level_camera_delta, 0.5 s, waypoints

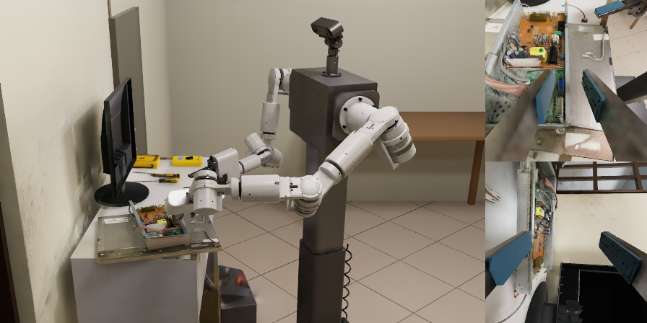R -163 733 1758, -77 11 -63, -8 -99 -7, 76. L -173 754 1586, -25 67 70, 94 0 33, 31. Base. Camera 849, 0 34 94, 100 0 0

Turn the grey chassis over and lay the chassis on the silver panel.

R494504502501500501499 L488526530500500500499 B500500500
